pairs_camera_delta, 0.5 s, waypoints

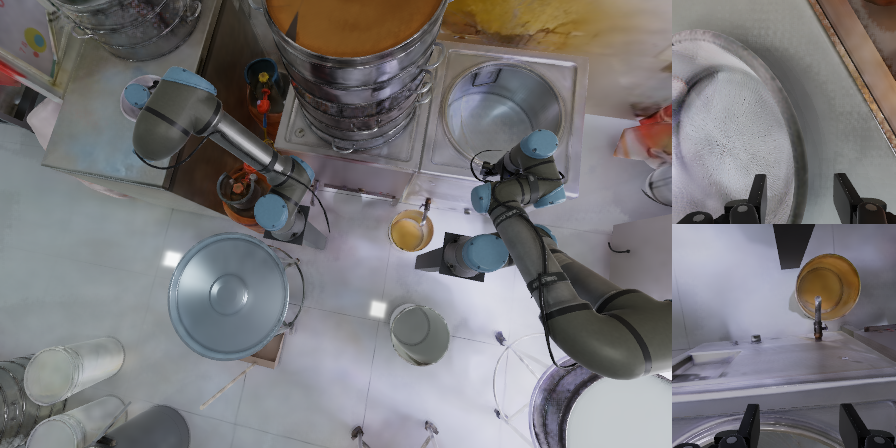R 556 -160 1080, 10 16 98, -95 -27 14, 56. L -756 -483 1321, -26 -16 95, 70 65 30, 48. Camera 1296, -9 -16 -98

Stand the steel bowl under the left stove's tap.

R: position x=+0 y=+0 z=+0 grip=-1 | L: position x=-10 y=-7 z=+38 grip=-19
